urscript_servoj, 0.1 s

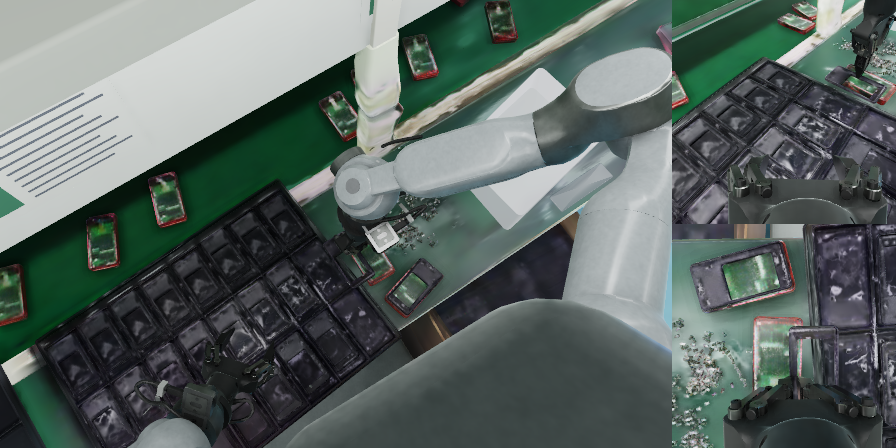R joints 23 37 -91 106 -33 26 -55, 365 -208 42, -1 0 -100, -5 100 0, 8. L joints 6 -27 79 -129 -64 17 -32, 306 47 113, 47 -53 -71, -74 -67 0, 74. Camera 114 -9 1080, 29 -17 -94, -51 -86 0
servoj([0.4051, 0.6520, -1.5953, 1.8552, -0.5676, 0.4563, -0.9635]) # right
rq_move(231) # right
servoj([0.1097, -0.4731, 1.3737, -2.2563, -1.1094, 0.3000, -0.5536]) # left
rq_move(43) # left

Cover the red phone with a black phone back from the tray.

servoj([0.4107, 0.6001, -1.6043, 1.8659, -0.5941, 0.4731, -0.9446]) # right
rq_move(255) # right
rq_move(38) # left
